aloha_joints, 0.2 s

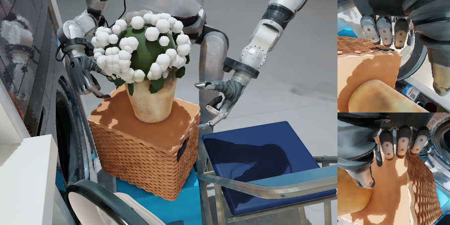R joints -38 -37 -2 -42 -29 41 56, 197 -60 378, -41 72 -56, -87 -12 48, 36, tips -23 -82 130, -24 -134 132, -7 -90 78, 6 -94 73, 21 -99 74. L joints 6 72 13 -25 -85 4 4, 214 191 415, 55 -83 12, 49 21 -85, 76, tips -13 54 140, -18 153 140, 3 91 84, 15 95 78, 26 99 74. Camera 698 309 863, -67 -27 -69, -36 93 -1
[0.099, 1.258, 0.219, -0.438, -1.482, 0.062, 0.074, 0.85, -0.013, 0.054, 0.140, -0.018, 0.153, 0.140, 0.003, 0.091, 0.084, 0.015, 0.095, 0.078, 0.026, 0.099, 0.074, -0.672, -0.650, -0.038, -0.738, -0.503, 0.714, 0.975, 0.40, -0.023, -0.082, 0.130, -0.024, -0.134, 0.132, -0.007, -0.090, 0.078, 0.006, -0.094, 0.073, 0.021, -0.099, 0.074]

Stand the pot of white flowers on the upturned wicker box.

done
